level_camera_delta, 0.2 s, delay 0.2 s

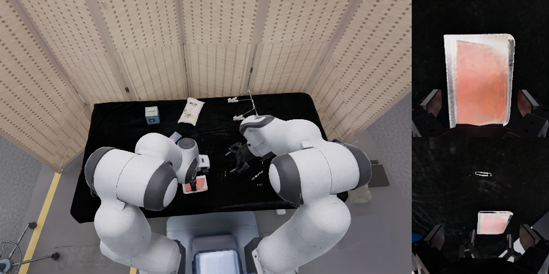R 96 1034 484, -66 74 -14, 20 0 -98, 85. L -90 1110 418, 1 99 -12, 15 -12 -98, 85. Camera 1148, -2 85 53, 100 2 0

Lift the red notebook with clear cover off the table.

R500500500500500500500 L505520497501500500500
